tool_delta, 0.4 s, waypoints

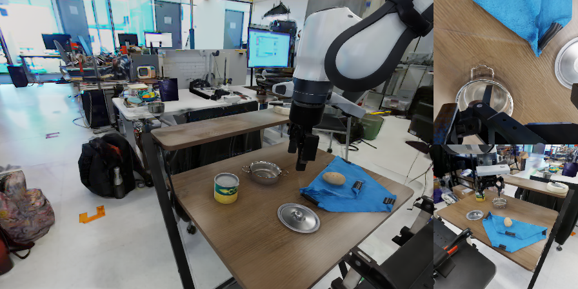R 223 280 502, 2 100 3, -8 3 -100, 83. Camera 382, 2 43 90, 100 -4 0

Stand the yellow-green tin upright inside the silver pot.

R317542526496498502500
